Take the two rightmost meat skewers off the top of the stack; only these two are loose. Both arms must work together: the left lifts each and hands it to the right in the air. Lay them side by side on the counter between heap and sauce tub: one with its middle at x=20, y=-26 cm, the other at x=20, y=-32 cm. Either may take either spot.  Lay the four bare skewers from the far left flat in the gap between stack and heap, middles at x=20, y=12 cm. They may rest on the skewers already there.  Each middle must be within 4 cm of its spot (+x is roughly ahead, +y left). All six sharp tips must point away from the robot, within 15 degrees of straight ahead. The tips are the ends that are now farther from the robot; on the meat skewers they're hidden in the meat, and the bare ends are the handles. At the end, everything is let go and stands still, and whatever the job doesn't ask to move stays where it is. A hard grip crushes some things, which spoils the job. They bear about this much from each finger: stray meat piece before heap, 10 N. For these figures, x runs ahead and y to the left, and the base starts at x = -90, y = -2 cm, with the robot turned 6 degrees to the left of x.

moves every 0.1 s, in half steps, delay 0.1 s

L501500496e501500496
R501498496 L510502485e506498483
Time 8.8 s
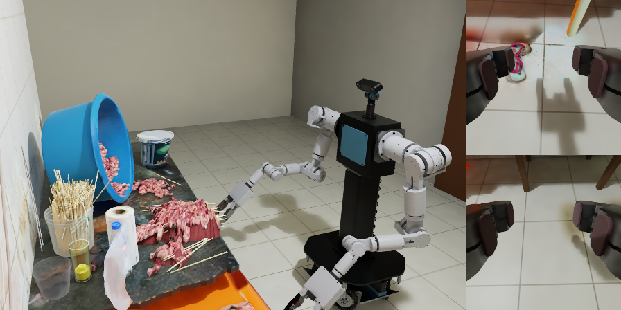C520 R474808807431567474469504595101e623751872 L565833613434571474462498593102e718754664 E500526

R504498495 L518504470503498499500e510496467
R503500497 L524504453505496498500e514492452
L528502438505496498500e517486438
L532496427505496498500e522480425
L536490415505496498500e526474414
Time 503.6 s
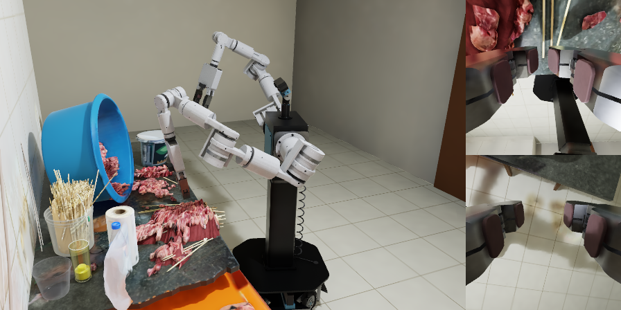C520 R447650860466594493446487583070e546583908 L446702669519598505472500596025e494618627 E500530

hold
R500500500500500500505
hold
hold
hold
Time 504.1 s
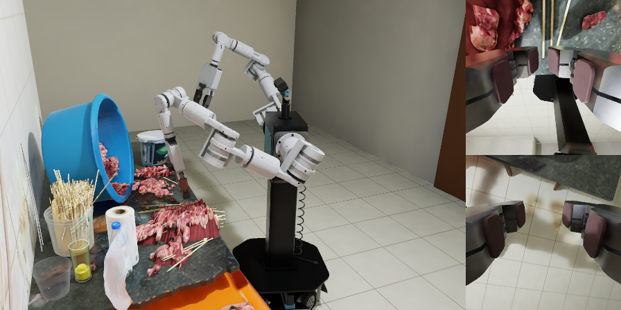C520 R447650860466594493446487583067e546583908 L446702669519598505472500596023e495617626 E500530

R500500500500500500506 L499470488500496506500e513482483
L500412464495492518500e539450462
L501398458495494520500e545444461
L499446480497498512500e525470482
L498488496
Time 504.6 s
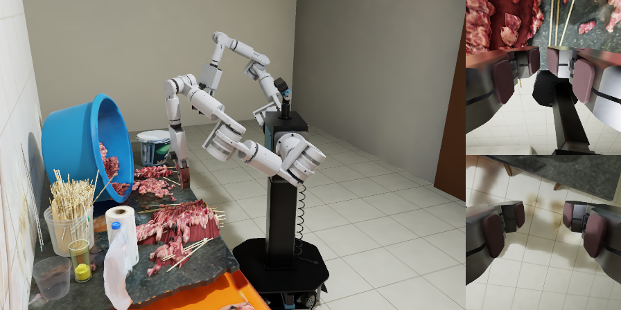C520 R447650860466594493446487583073e546583908 L447687664508600503469499595025e500610622 E500530

hold
hold
R500500500500500500505
hold
hold
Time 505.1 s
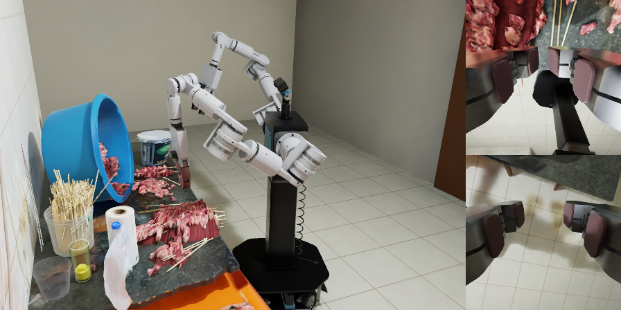C520 R447650860466594493446487583069e545583908 L447687664508600503469499595026e501609621 E500530

hold
R500500500500500500506
hold
hold
hold
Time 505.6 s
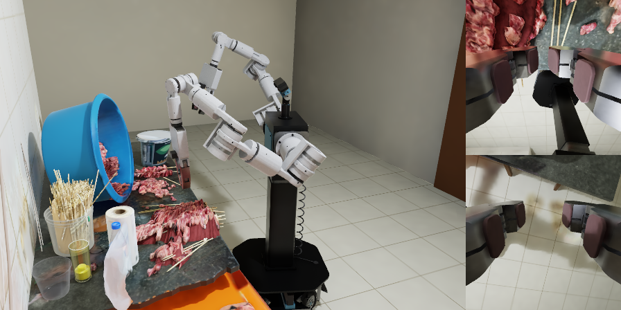C520 R447650860466594493446487583069e545583908 L447687664508600503469499595024e501609621 E500530

hold
hold
hold
hold
hold
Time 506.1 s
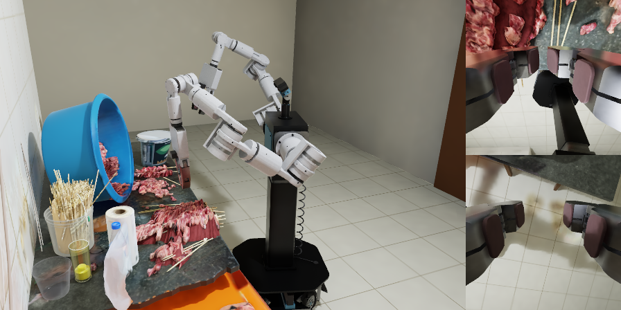C520 R447650860466594493446487583073e545583908 L447687664508600503469499595023e501609621 E500530

hold
hold
R500502502500500500505
hold
hold
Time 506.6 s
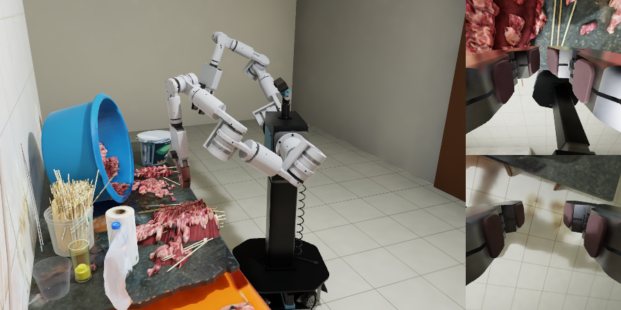C520 R447650860466594493446487583069e545583908 L447687664508600503469499595026e501609621 E500530

hold
R500500500500500500505
hold
hold
hold
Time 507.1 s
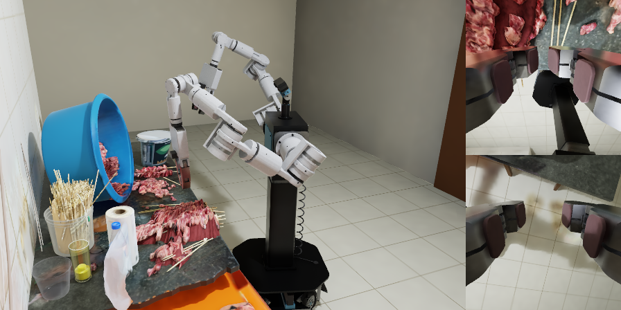C520 R447650860466594493446487583069e545583908 L447687664508600503469499595025e501609621 E500530

R500500500500500500505
hold
hold
hold
hold
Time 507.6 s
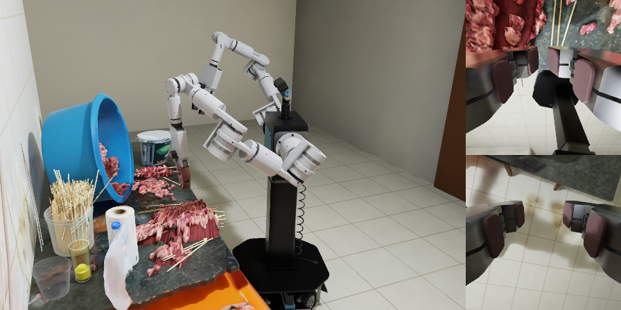C520 R447650860466594493446487583073e545583908 L447687664508600503469499595023e501609621 E500530

hold
hold
R500500500500500500505
hold
hold
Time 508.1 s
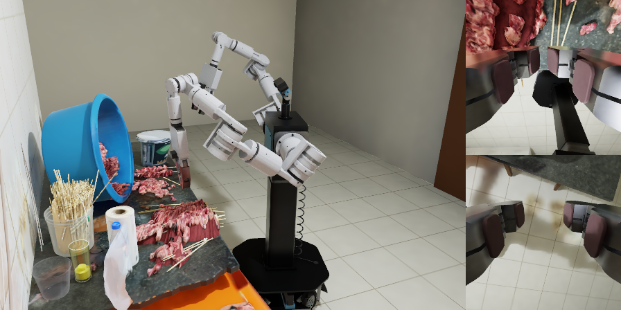C520 R447650860466594493446487583068e545583908 L447687664508600503469499595025e501609621 E500530

hold
R500500500500500500505
hold
hold
R500500500500500500505
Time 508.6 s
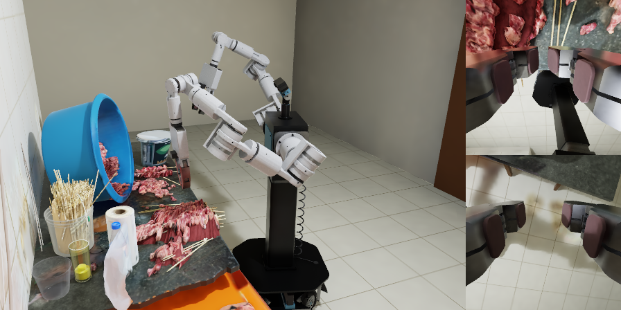C520 R447650860466594493446487583071e545583908 L447687664508600503469499595026e501609621 E500530

hold
hold
hold
R500500500500500500505 L489500477500496502500e501504488
L464504415499484508500e509516453
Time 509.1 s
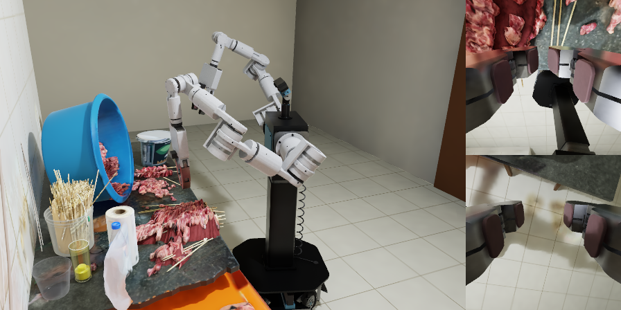C520 R447650860466594493446487583072e545583908 L446687662507600503468500595024e503611616 E500530

L437512333499468514500e522534409
L431522257497454518500e536552378
R500500500500500500505 L452536202493446518500e555566363
L492550171489442515500e571576362
L534558172487442511500e582578373
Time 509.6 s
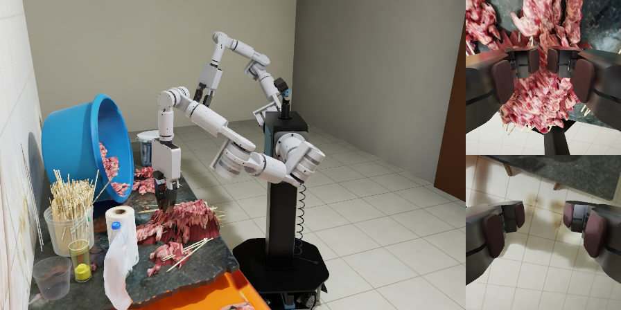C520 R447650860466594493446487583068e546583908 L433694597492600496432497574023e512623593 E500530

L568558206488446507500e585574395
L580550273488458503500e575560423
L559534365492476501500e549538455
L525512450498490502500e521516481
R500500500500500500505 L505502490
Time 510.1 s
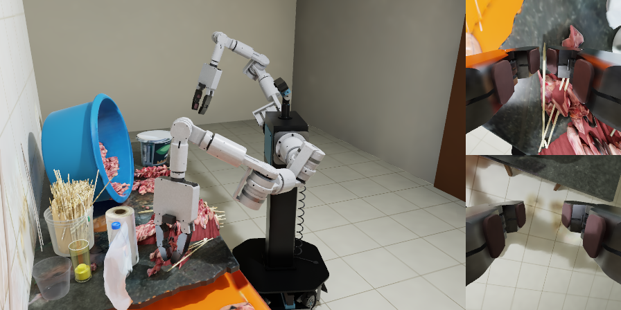C520 R447650859466594493446487583073e545583908 L448704546491598485413499549026e527636573 E500530

hold
hold
hold
R500500500500500500505
hold
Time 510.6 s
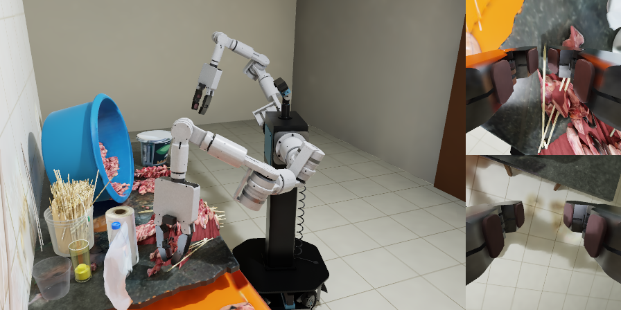C520 R447650860466594493446487583071e545583908 L448704546491598485413499549025e528636573 E500530

hold
R500500500500500500505
hold
hold
hold
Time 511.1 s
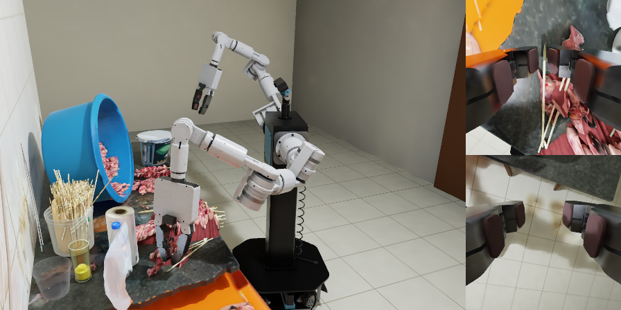C520 R447650860466594493446487583068e545583908 L448704546491598485413499549023e528636573 E500530

R500500500500500500505
hold
hold
hold
R500500500500500500505
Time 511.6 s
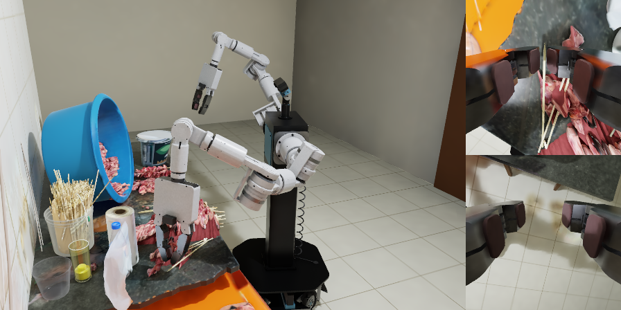C520 R447650860466594493446487583073e545583908 L448704546491598485413499549024e528636573 E500530

hold
hold
hold
hold
hold
